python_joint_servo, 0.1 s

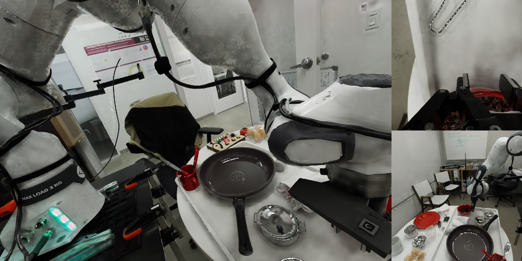R joints -26 59 -7 -95 20 155 -45, 548 -348 55, 4 2 -100, 3 100 2, 44. Camera 236 -466 472, 31 89 -35, 87 -41 -27
arm.servo_j([-0.449, 1.022, -0.127, -1.666, 0.342, 2.697, -0.782])
arm.gripper.move(0.044)

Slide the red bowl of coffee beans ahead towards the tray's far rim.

arm.servo_j([-0.402, 1.050, -0.173, -1.607, 0.315, 2.640, -0.726])
